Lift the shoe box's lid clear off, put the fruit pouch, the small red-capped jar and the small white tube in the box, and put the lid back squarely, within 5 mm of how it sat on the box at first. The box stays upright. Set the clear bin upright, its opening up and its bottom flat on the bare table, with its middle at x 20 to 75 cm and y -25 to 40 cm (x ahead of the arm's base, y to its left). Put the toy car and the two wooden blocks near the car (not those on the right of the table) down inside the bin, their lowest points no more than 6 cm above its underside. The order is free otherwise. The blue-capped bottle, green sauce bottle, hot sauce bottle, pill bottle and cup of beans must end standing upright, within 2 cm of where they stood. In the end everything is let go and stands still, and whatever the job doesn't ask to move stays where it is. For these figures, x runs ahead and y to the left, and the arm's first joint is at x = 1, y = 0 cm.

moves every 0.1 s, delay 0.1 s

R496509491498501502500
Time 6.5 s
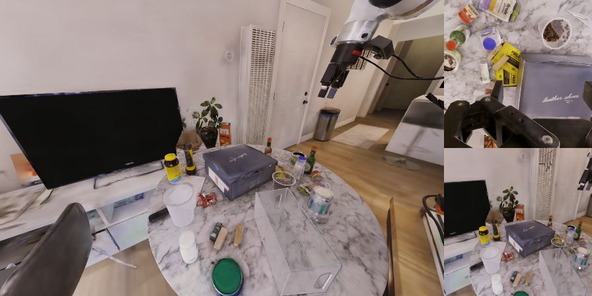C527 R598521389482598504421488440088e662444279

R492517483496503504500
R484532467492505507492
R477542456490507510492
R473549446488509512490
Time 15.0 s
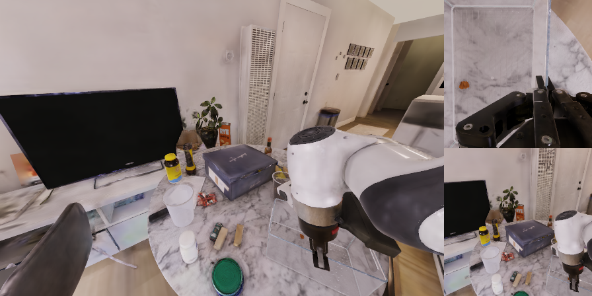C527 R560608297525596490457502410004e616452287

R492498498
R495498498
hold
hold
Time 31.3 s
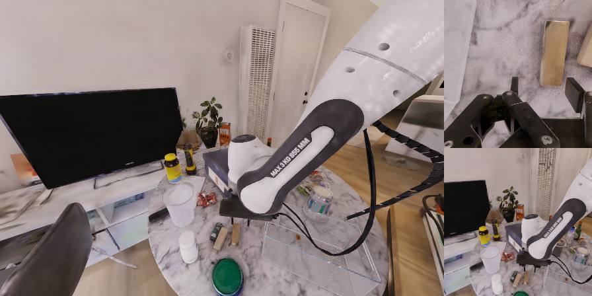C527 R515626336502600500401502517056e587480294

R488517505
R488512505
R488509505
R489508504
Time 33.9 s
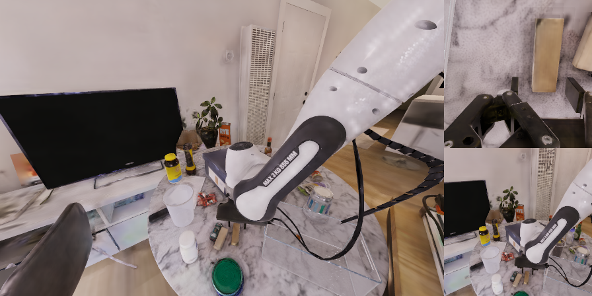C527 R512631337500600500401500517056e584484295

hold
R500500500500500500460
R500500500500500500460
R500500500500500500460
R500500500500500500460
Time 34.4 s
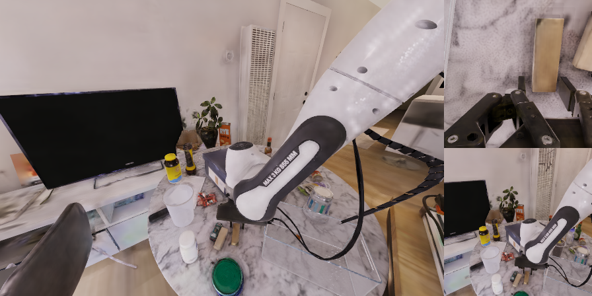C527 R512631337500600500401500517032e584484295

R500499500500500500468
R500499500500500500474
R500493500500500500474
R500486500500500500474
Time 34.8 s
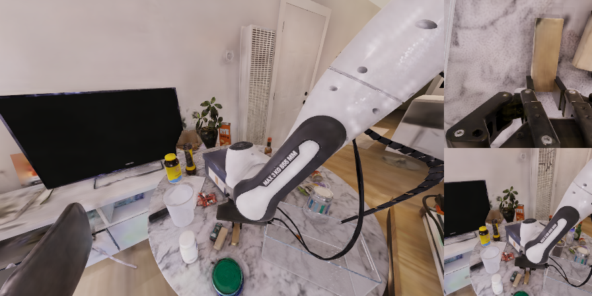C527 R512630337500600500401500517025e585483295

R500472500
R501459500
R505439499
R509424498
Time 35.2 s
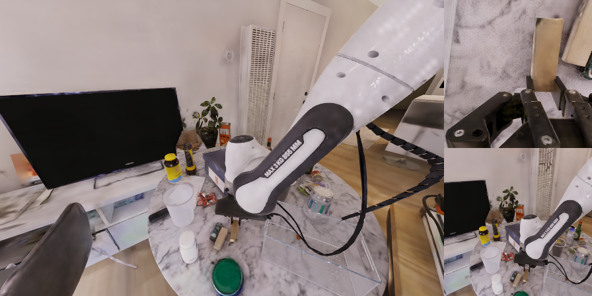C527 R510622338498600500401498517025e589478294

R526419492500503499490
R542421487501507500490
R563437479502511502490
R578452473502514503490
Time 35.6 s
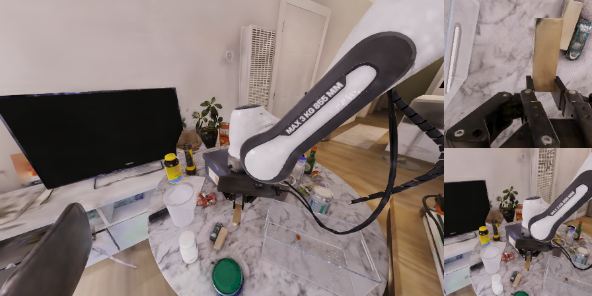C527 R516599337497600501402497520025e602464291

R586464469502516505490
R588469468503516507490
R584488468502516508490
R579504468502515509490
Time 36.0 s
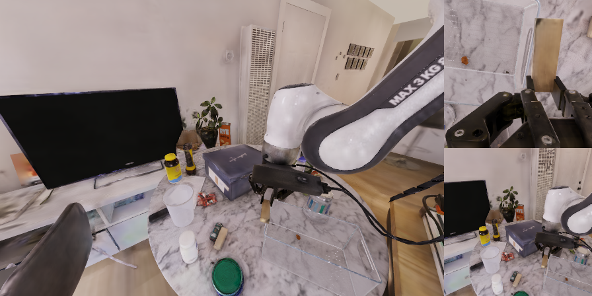C527 R541592330494600504406493533025e621451289

R556533475501512508490
R533556484501508506490
R511571495501506504490
R498581506503502501490e410545518
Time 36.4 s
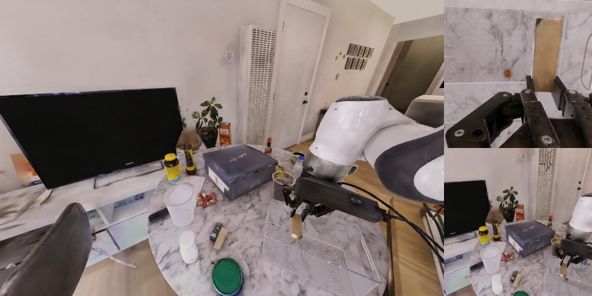C527 R557601320487599503410487542025e626449291

R493577512504501499490e416548528
R491569513
R487553511
R484538509
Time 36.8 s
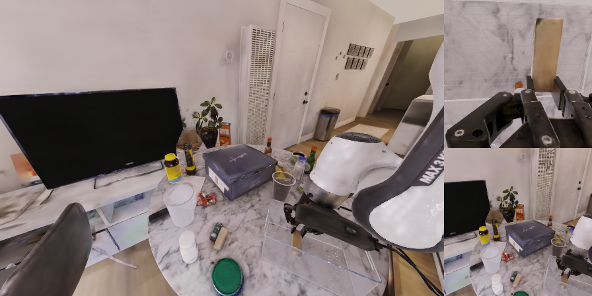C527 R560620321489599506410488542025e609458295

R483529507
R484524506
R485518506
R487513506
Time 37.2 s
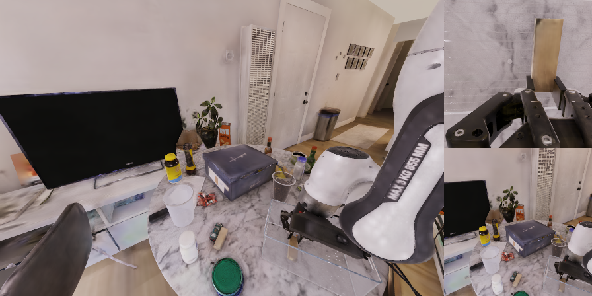C527 R559626322489599506410488542025e603463299

R487509506
R487507506
R488506505
R488506505
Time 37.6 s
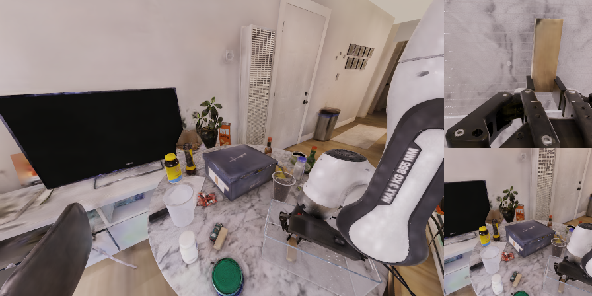C527 R558627322489599506410487542025e602465301

R490506505
R494505504
R497503502
hold
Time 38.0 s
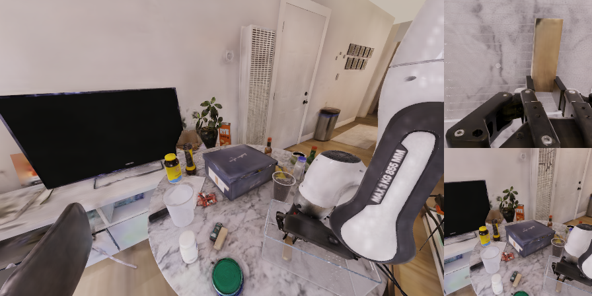C527 R555629323488599506411486543025e601466302

hold
R501499499
R501498499
R501498499
R501498499
R501498499
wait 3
R501499499
hold
hold
R501499499
hold
hold
R501498499500500500515
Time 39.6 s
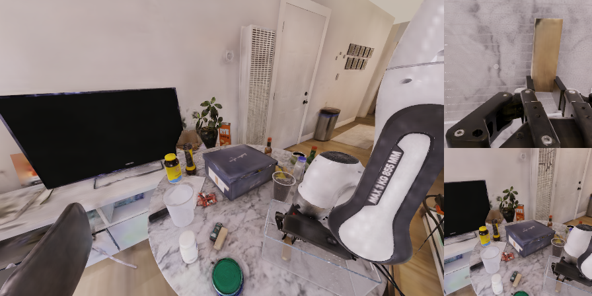C527 R555629323488599506411486543025e600467302

R501498499500500500515
R501487499500500500515
R500477500500500500508
R500464500
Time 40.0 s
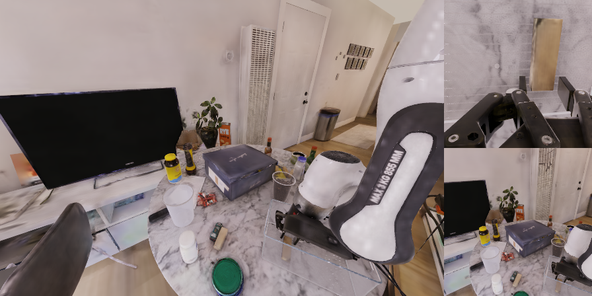C527 R555627324487599507411486542040e602465300

R502455498
R501438497
R501424495498500500500
R487422493498489499506
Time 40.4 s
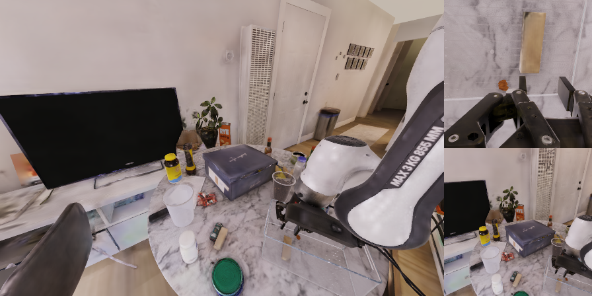C527 R554614326488599509410485540040e611456293

R475424491497477497506e569467493
R462445492498466496513
R451465499499460495509
R443485507502454494513
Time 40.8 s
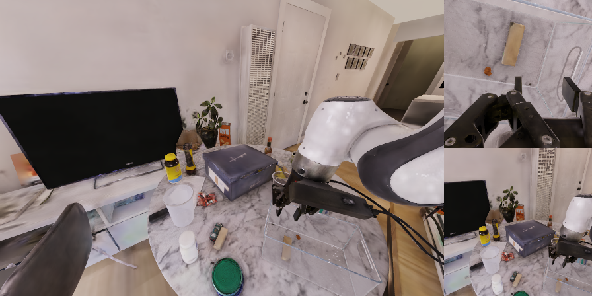C527 R545594322487599503402486513056e624449288

R437499510503452493506
R433508512504451493512
R431512514504450493508
R430515515504450493516
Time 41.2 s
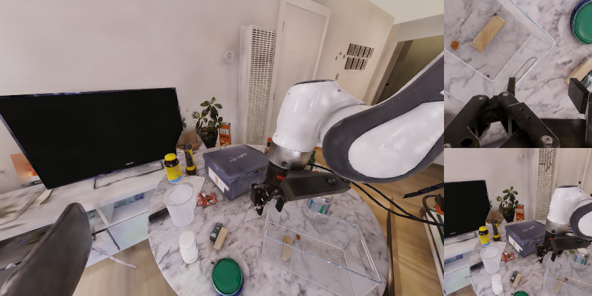C527 R528591321490599500407490463068e618452288

R429515515503450492511
R429523515503450492518
R429532515503450493511
R440554516503458493510
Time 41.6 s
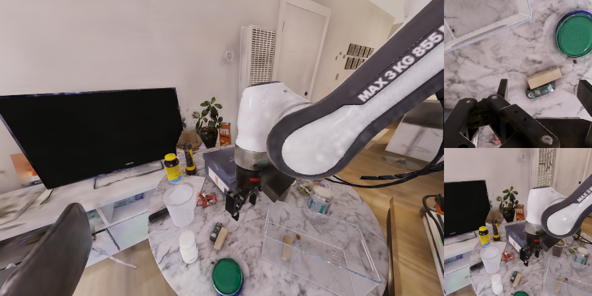C527 R510592322494600498437495423087e604461289

R451573516503466494500
R468575515503479495500
R480570514502488496500
R486548513502494498500
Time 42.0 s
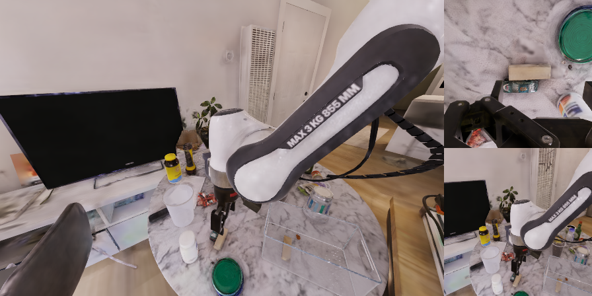C527 R501609322499600499459498409088e592472291

R488528512502497499500
R489513511
R491507510
R493506509
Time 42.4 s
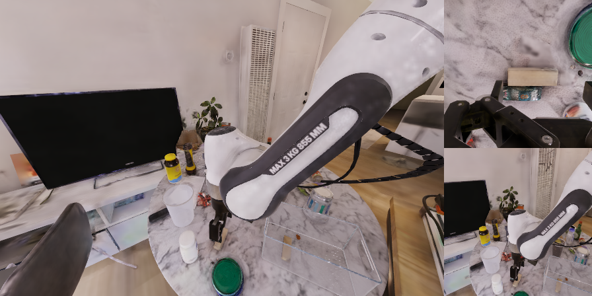C527 R499614323500600499461499408088e587478292

R496508509
R497509508
R498508505
R499506502
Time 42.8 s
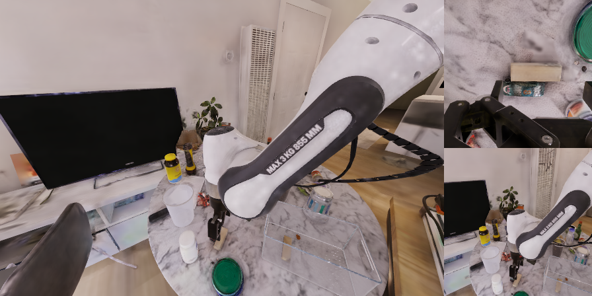C527 R498616325500600500462500408088e587479293

R499502500
hold
R500497499
R501497499
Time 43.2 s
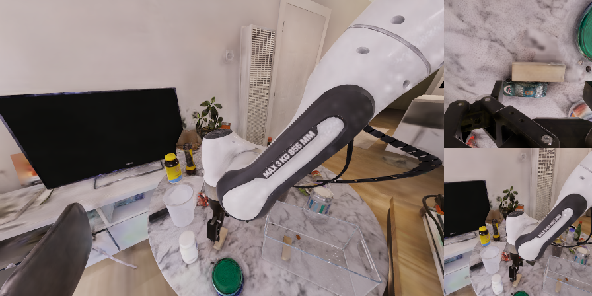C527 R497617326500600500462500408088e586480293

R502498499
R503498499
R503498499
R503498499
R503498499
R503498499
R502498499
R502498499
R502498499
R502499500
R502499500
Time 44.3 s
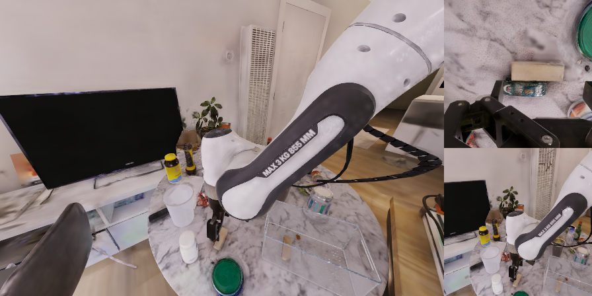C527 R497616326500600500462500407088e586480293

hold
hold
hold
hold
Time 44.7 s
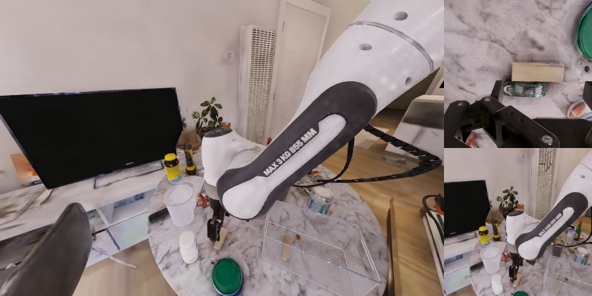C527 R498616325500600500462500408088e586480293

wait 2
R499509500
R500517499
R499526499
R497533499
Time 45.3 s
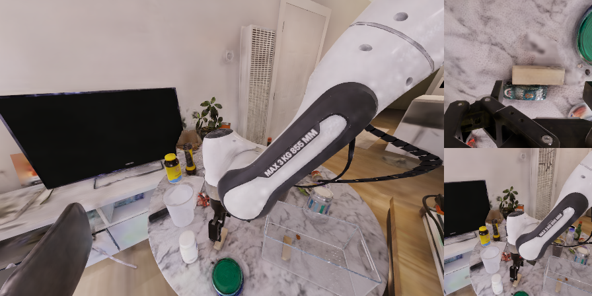C527 R499618325502600500462500408088e586481293

R494534500
R492533500
R490529501
R488525502500500503500
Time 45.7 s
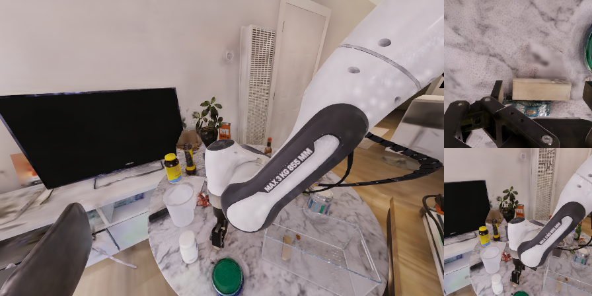C527 R501625324503600500462501407088e584484293

R486524502500501503500
R486523502499501503500
R486520502499501503500
R486516502499501503500
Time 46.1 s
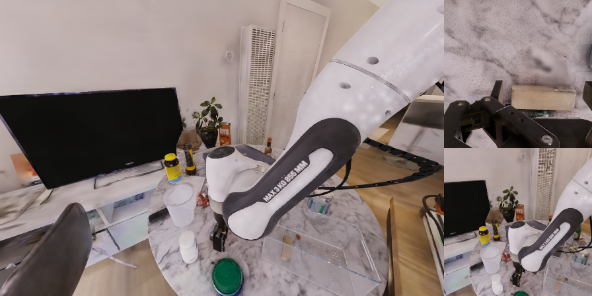C527 R501629324503600501463502407088e583486294

R486512503499501503500
R486510502499501503500
R486509502499501503500
R487509501499501503500
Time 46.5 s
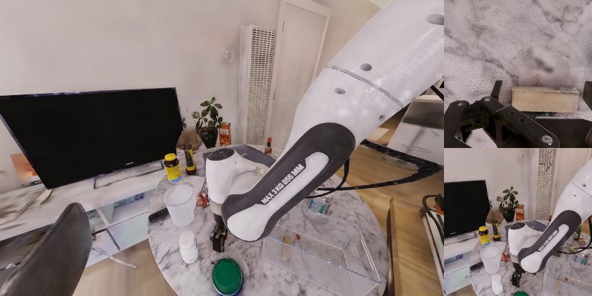C527 R501630325502600500462501407088e582488294

R489509501500501503500
R493507501
R496504501
R498501500
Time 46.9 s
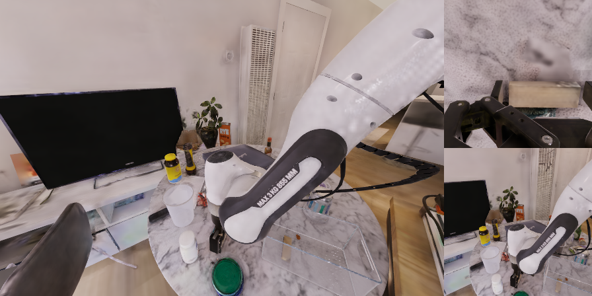C527 R498633325500600500461500408088e581490295

hold
R501497500
R502498499
R502498499
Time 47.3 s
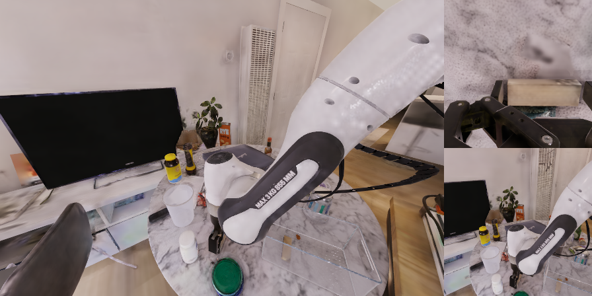C527 R497632325499600500461500408088e581490295

R502498499
R502498499
R502498499
R502498499
R502498499
R502498499
R502498499
R502498499
R503498499
R503499499
R503499499
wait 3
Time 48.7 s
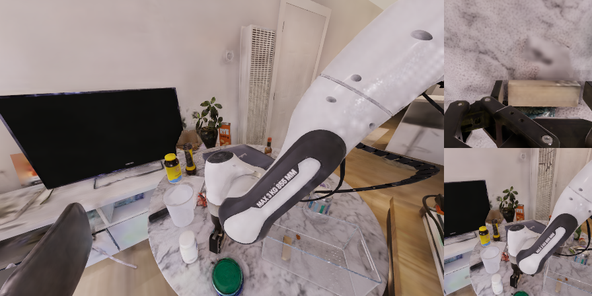C527 R498632325500600500462500408088e581490295

hold
hold
R499501500500500500460
R499501501500500500460
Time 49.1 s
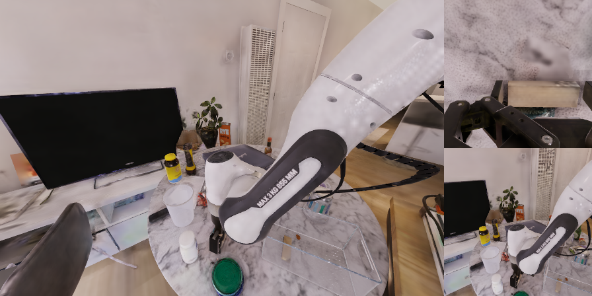C527 R498632325500600500462500408085e581490295

R499501501500500500460
R500501501500500500460
R500495501500500500460
R500488501500500500460
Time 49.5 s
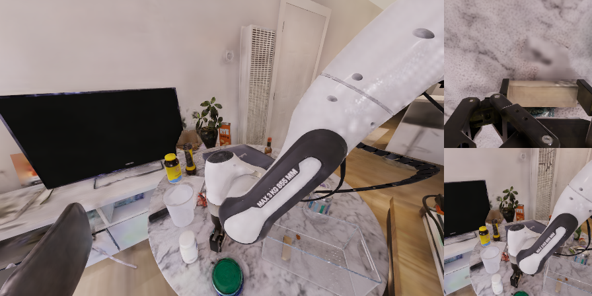C527 R498632325500600500462500408075e581489295

R500473501
R501460501
R504439500
R506423500
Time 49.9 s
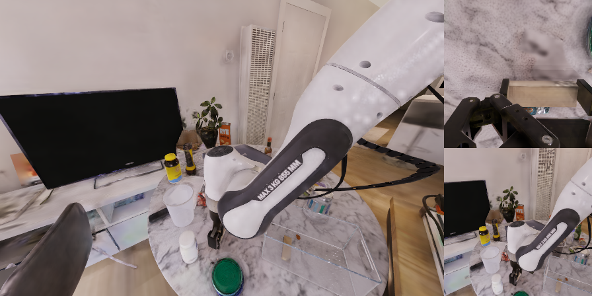C527 R496624325498600500461499408075e584484294

R520415498500495498490
R533413496501491497490
R558432491501482497490
R577452487501476497490
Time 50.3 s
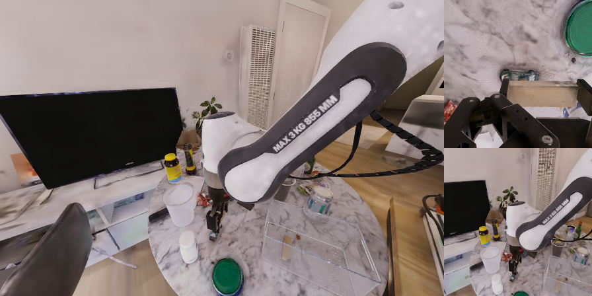C527 R498603324498600499467499406075e593472293

R592474484501471498490
R598487482501468499490
R597493482501466501490
R596494483501466501490
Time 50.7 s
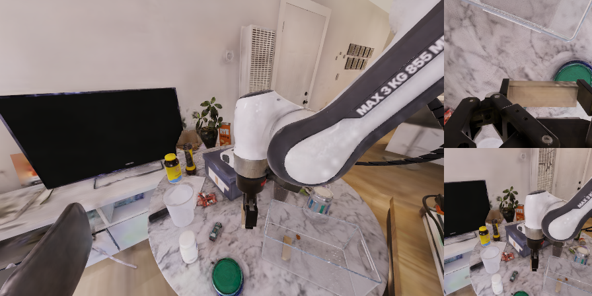C527 R525596319501600499499499400075e611456291

R593493484501466502490
R591491484501466503490
R588495485501466503490
R586500485501467504490
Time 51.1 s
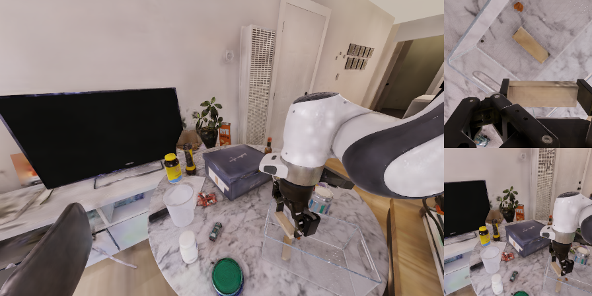C527 R552597313503600498533497406075e626449290

R569522489502473504490
R552542493502479504490
R528560499502487503490
R510572504501493502490
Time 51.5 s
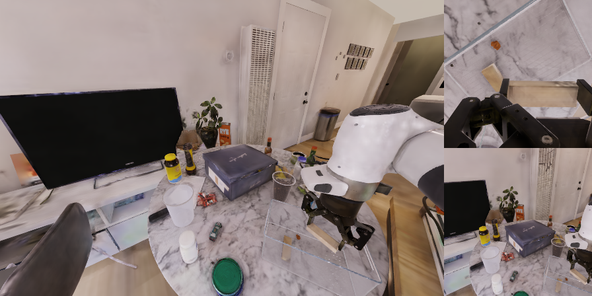C527 R573606308500600499555499416075e630447290

R497567508501497501490
R491560509
R487547509
R484535508
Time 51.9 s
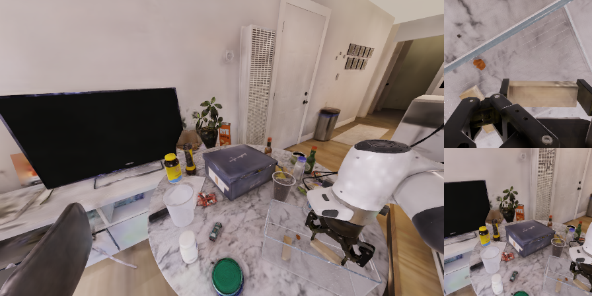C527 R576622308501600500557499418075e614454293

R483528507
R484524506
R485517506
R486512506
